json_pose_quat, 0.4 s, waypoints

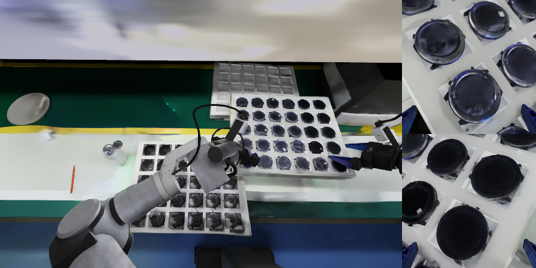R 385 -316 134, 50 52 -70, 52 -82 -24, 103. L 398 41 134, 47 -54 -70, -56 -79 24, 103. Camera 152 199 740, 44 -1 -90, 0 -100 1
{"right": {"position": [0.385, -0.316, 0.134], "rotation": [0.211, -0.897, -0.211, -0.326], "gripper": 0.103}, "left": {"position": [0.398, 0.041, 0.134], "rotation": [0.218, 0.891, -0.237, 0.321], "gripper": 0.103}}

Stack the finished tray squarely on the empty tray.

{"right": {"position": [0.440, -0.268, 0.144], "rotation": [0.244, -0.870, -0.205, -0.377]}, "left": {"position": [0.452, 0.044, 0.149], "rotation": [0.260, 0.860, -0.235, 0.372]}}
